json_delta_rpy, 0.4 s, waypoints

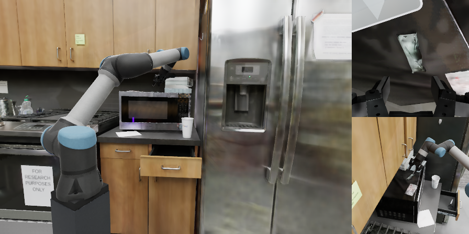R 786 191 376, 14 65 -75, -99 12 -8, 52. Camera -367 -577 300, 88 45 -13, 46 -89 3

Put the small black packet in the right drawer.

{"arm": {"position": {"x": 2.2, "y": 14.5, "z": -42.8}, "rotation": {"roll": -1.0, "pitch": 4.6, "yaw": -0.8}, "grip": 0.62}}
